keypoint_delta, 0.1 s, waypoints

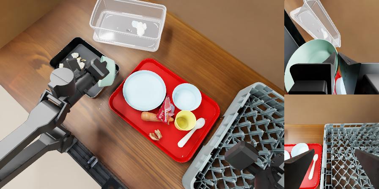R 311 468 -9, 48 64 60, 77 1 -63, 86. L -129 581 300, 50 31 80, 55 -83 -2, 3. Camera 762, 1 95 31, 100 -1 0

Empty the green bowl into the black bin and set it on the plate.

R500500500 L569506475543540440541516460
